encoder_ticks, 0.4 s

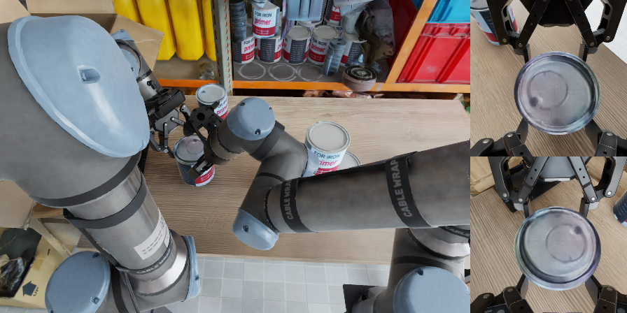R joints -21 -96 -132 -13 83 12, 342 131 116, 29 41 -87, 82 -58 0, 76. L joints -72 -93 -118 -83 72 146, 390 198 117, -29 -41 -87, -82 58 0, 76. Camera -109 4 754, 60 6 -80, 6 -100 -3
1814,954,547,1902,2990,2188,76,1224,990,701,1102,2871,3714,76

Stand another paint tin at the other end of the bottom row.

1813,962,555,1897,2989,2189,76,1221,995,705,1087,2867,3714,76
